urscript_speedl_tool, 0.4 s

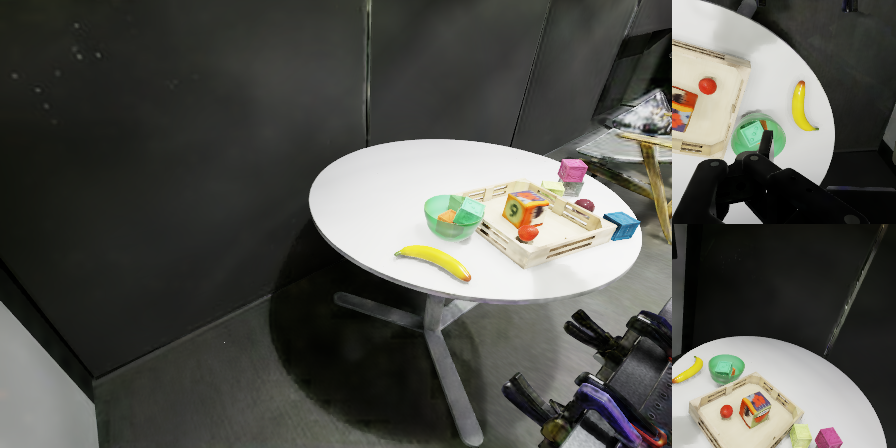R 458 84 476, -30 95 7, -76 -20 -62, 88. Camera 542, -2 56 83, 100 4 0

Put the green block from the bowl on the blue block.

speedl(in_tool([-0.051, -0.020, 0.072, 0.05, -0.01, -0.09]), a=5)
rq_move(50)
